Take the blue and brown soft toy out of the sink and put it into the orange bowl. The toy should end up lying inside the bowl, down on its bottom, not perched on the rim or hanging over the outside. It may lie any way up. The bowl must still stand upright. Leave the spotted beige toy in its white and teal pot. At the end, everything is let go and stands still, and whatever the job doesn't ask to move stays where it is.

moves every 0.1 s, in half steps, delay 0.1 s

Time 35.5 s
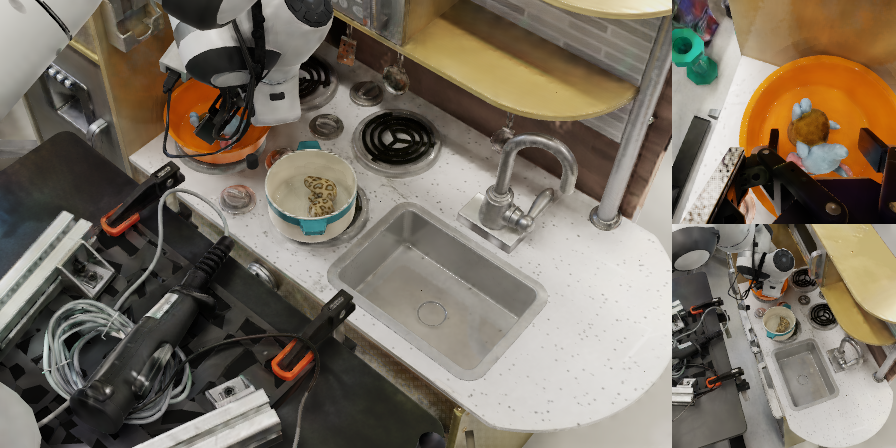C552 R457746491459586531542488590075e465601403

R556372433
R554364420
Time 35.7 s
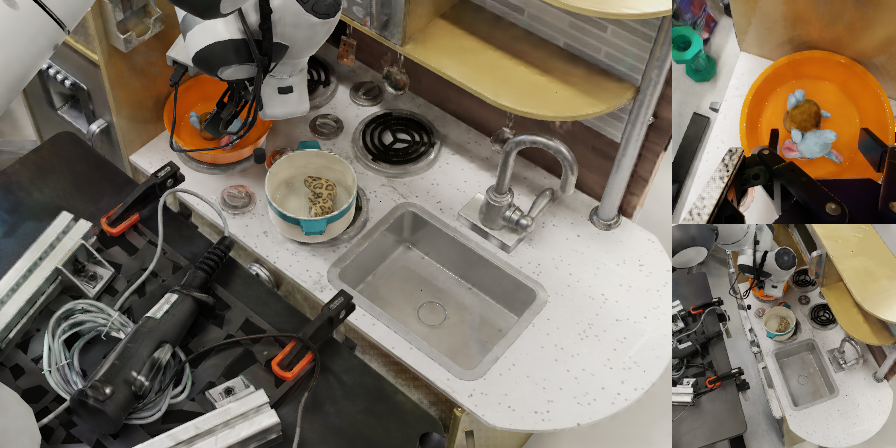C552 R462740490460586532542486590075e466595401

R536388424
R518414432497498505500
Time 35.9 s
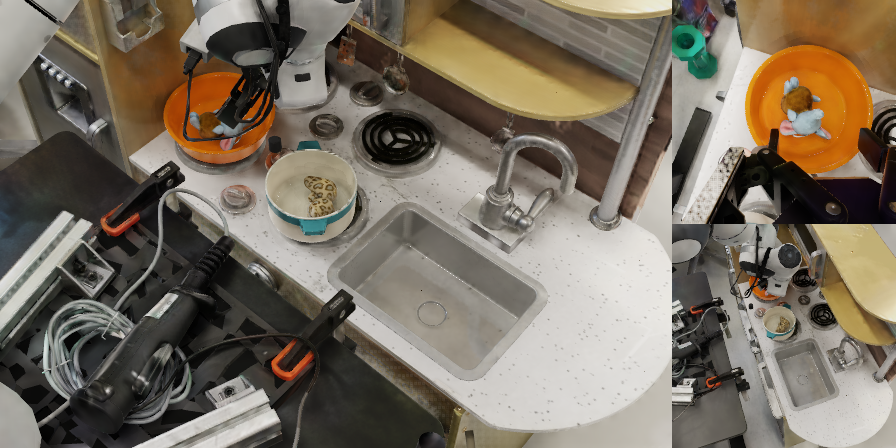C552 R467732486461586532542486589075e468587397

R498446451497498505500
R486470467
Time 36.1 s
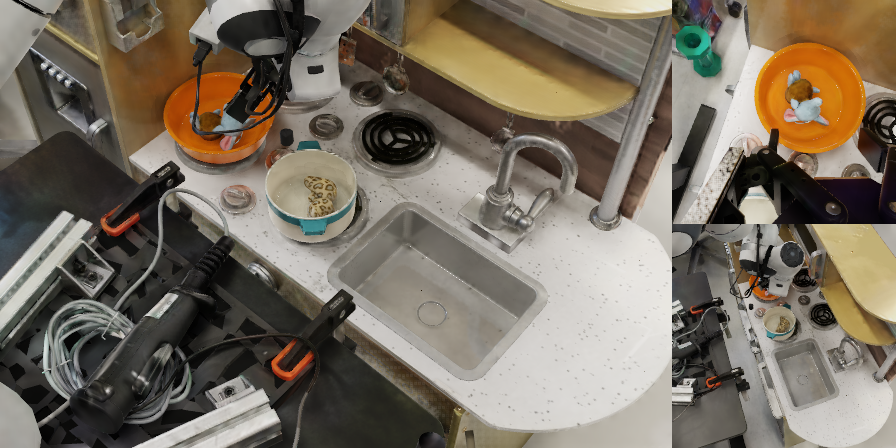C552 R470726482460586532542486590075e469581393

R484482480
R485488487
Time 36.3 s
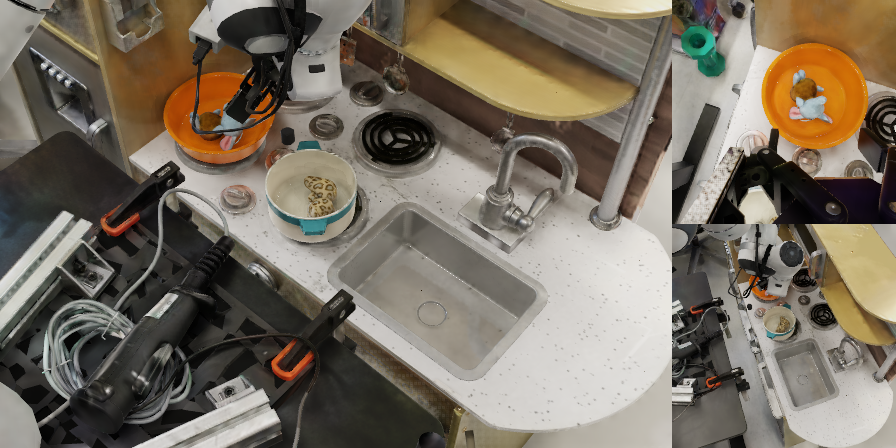C552 R470725480460586531542487590075e469579392

R490488490
R494486494
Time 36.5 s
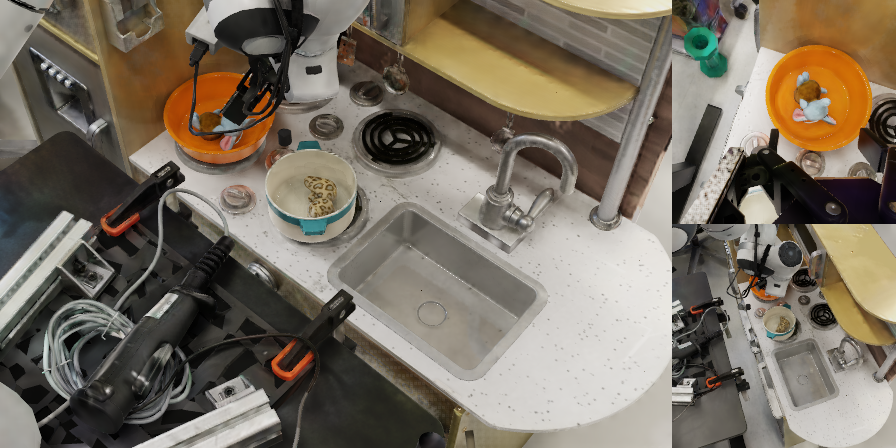C552 R469725479459586530542488590075e469579392

R497488496
R501490498
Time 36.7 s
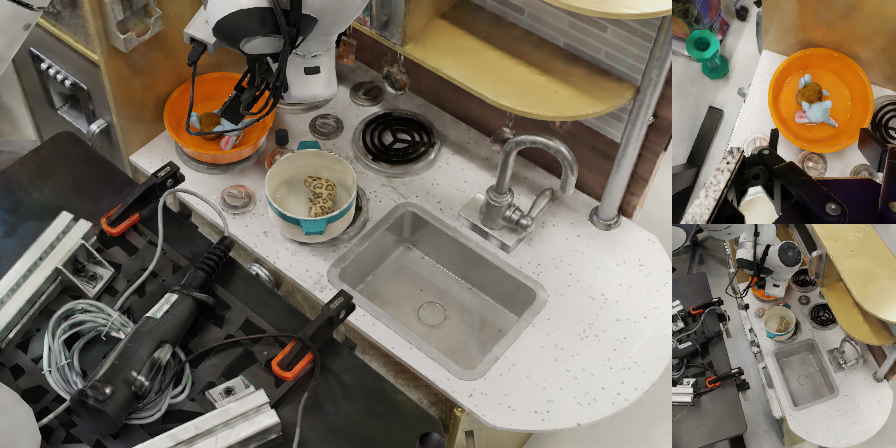C552 R468724479459586530542488590075e469578392

R501496498
hold
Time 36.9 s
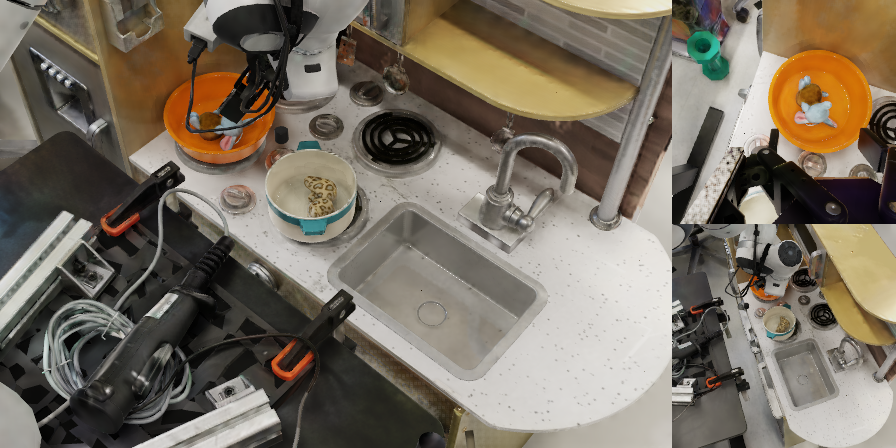C552 R468723478458586531542488590075e469577392

hold
hold
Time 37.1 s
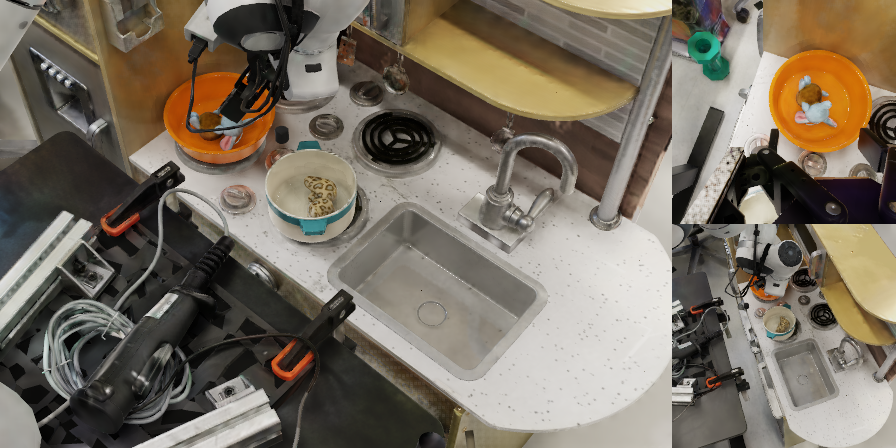C552 R469723478458586531542488590075e469577391

hold
R501502503
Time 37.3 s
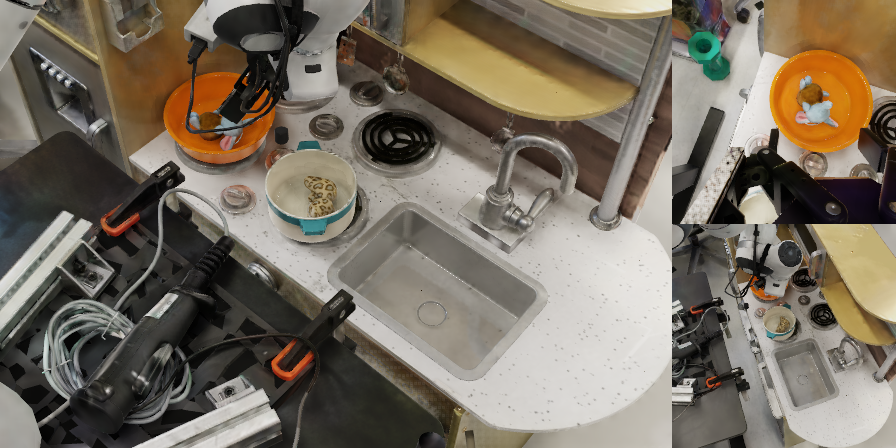C552 R468723478458586531542488590075e469577391

R501502503
R501502503
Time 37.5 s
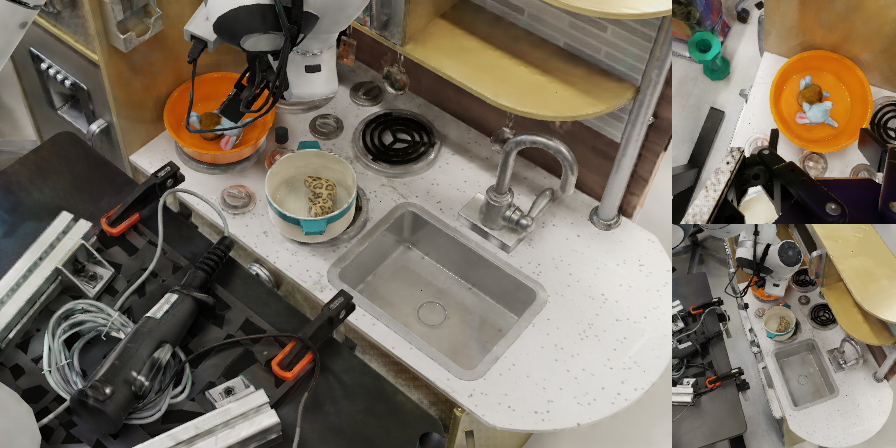C552 R468723478458586531542488590075e469577391

R501502503
R501502503
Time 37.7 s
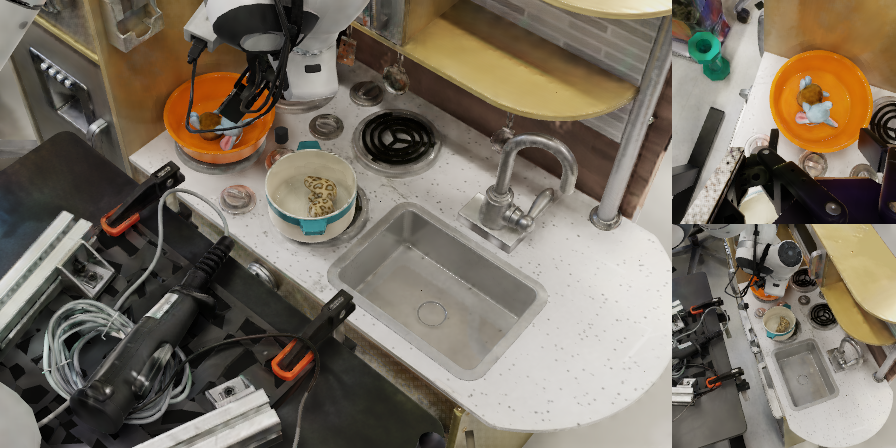C552 R468723478458586531542488590075e469577391

R501502503
R501502503
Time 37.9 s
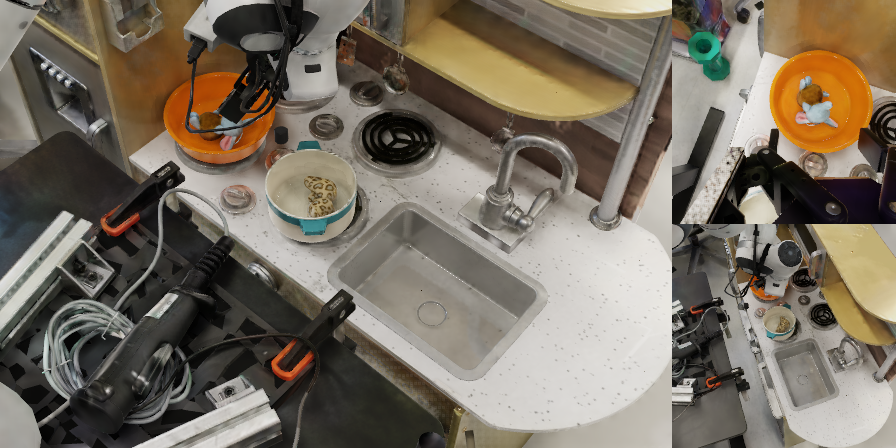C552 R468723478458586531542488590075e469577391

R501502503
R501502503
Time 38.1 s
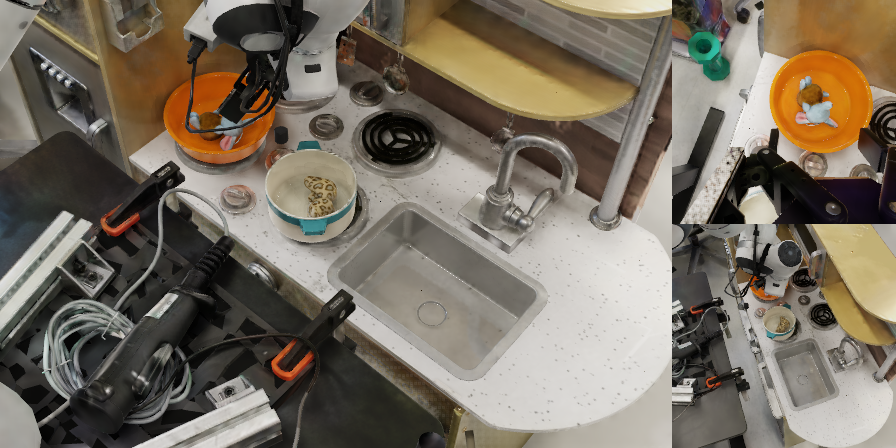C552 R468723478458586531542488590075e469577391

R501502503
R501502503
R501504503
R501504503
R501502503
R501502503
done
